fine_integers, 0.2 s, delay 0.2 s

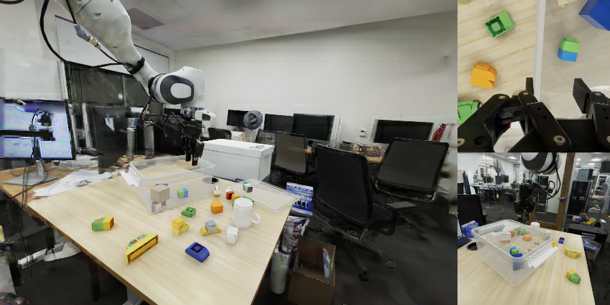R 634 -62 190, 5 6 -100, 22 97 7, 48. Camera 139 -595 403, 79 56 -23, 59 -81 6
63374,-6216,19023,3486,30821,963,4787

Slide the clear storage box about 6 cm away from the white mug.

61679,-6939,19419,3709,31153,1353,4785
